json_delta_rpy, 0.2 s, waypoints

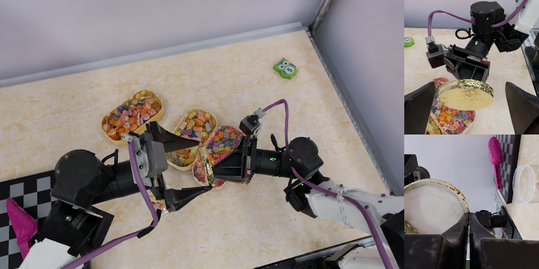R 283 -64 172, 38 92 -3, -4 -2 -100, 1. L 278 -30 269, 4 -100 -2, -100 -4 3, 85. Camera 152 0 740, 36 -10 -93, -24 -97 1

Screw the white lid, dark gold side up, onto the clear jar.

{"right": {"position": {"x": -1.1, "y": 0.0, "z": 5.7}, "rotation": {"roll": 0.2, "pitch": -1.5, "yaw": 0.0}, "grip": 0.00}, "left": {"grip": 1.00}}
